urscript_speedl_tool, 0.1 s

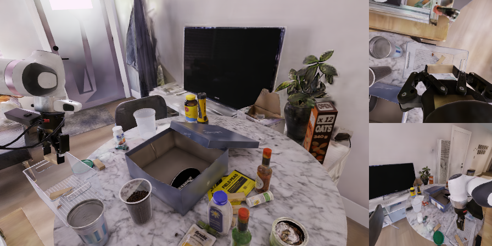R -474 403 548, -14 95 -28, -87 1 49, 75. Camera 578, -3 47 88, 100 7 0

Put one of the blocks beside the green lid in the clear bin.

speedl(in_tool([0.082, -0.040, 0.109, -0.06, 0.08, 0.22]), a=5)
rq_move(152)
